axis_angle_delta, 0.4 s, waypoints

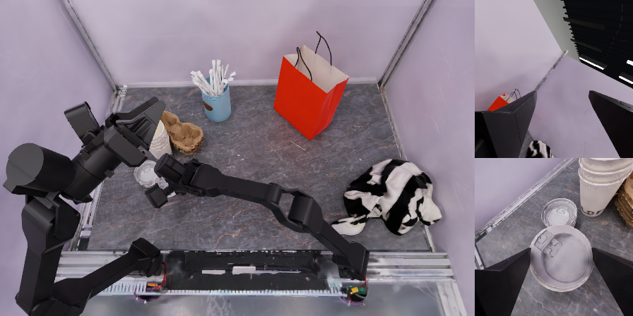R 235 261 120, 34 60 -72, 72 -66 -21, 76. L 162 155 591, 68 -69 25, -66 -42 62, 68. Camera -150 0 971, 49 4 -87, 1 -100 -4

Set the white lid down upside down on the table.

right position: -1.8 1.3 -8.2; rotation: -0.72 -0.35 0.60 16.9; gripper: 7.4
left position: 0.0 0.0 0.0; gripper: 6.8
